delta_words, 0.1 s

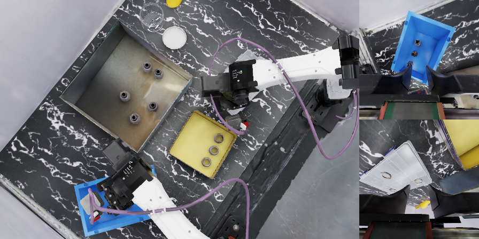R 142 955 236, 0 100 0, -97 0 -24, 56. L -160 877 -92, -49 75 -45, -60 8 79, 43. Camera 1027, 0 99 14, 100 0 0

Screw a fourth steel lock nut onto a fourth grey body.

R left 2 down 11 away 1 ccw 1 tipleft 1 open 1 L left 14 down 39 near 45 tipnear 6 ccw 10 tipleft 5 close 1
